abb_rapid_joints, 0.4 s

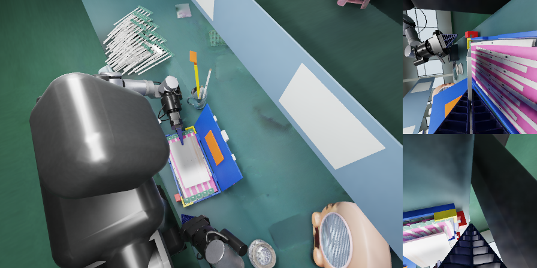R joints 5 -59 30 -122 -84 64 27, 91 -124 74, -26 59 -77, -96 -6 27, 0. L joints -14 47 -23 -68 123 89 -62, 225 162 106, -22 -93 -30, 3 31 -95, 5. Camera 142 -192 969, 19 37 -91, 89 -46 0
T_ROB_R: MoveAbsJ [5.1,-59.3,29.5,-122.5,-83.8,64.3,27.3], vmax, fine, tool0;
T_ROB_R: g_MoveTo 0.0;
T_ROB_L: MoveAbsJ [-13.9,47.4,-22.6,-67.7,123.3,89.1,-62.4], vmax, fine, tool0;
T_ROB_L: g_MoveTo 5.1;

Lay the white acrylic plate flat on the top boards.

T_ROB_L: MoveAbsJ [-14.9,46.3,-23.3,-64.7,122.5,89.6,-60.6], vmax, fine, tool0;
T_ROB_L: g_MoveTo 0.0;
